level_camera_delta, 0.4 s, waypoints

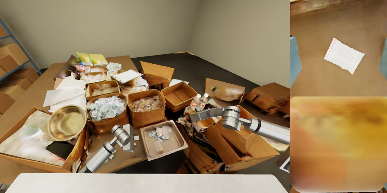R 351 583 454, -18 83 53, 95 1 32, 58. L -87 724 335, 22 95 23, 13 20 -97, 66. Base. Camera 855, 0 65 76, 100 1 0

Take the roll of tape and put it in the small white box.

R599505553481527492459 L478537501478425505501 B500500500
